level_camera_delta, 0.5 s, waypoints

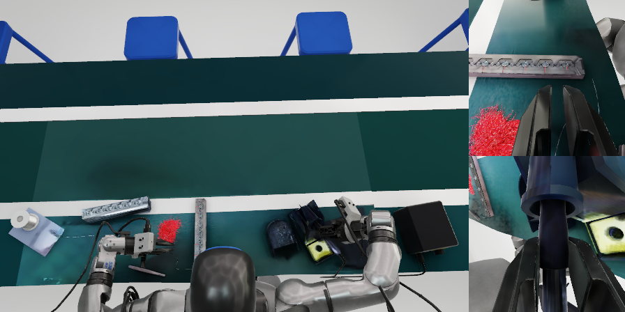R 239 960 139, -68 74 4, 73 68 -10, 19. L -193 999 104, 88 47 1, 2 -1 -100, 9. Camera 1075, -1 93 36, 100 1 0

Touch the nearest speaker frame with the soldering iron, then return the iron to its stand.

R505491485500499500490 L500500500500500500499
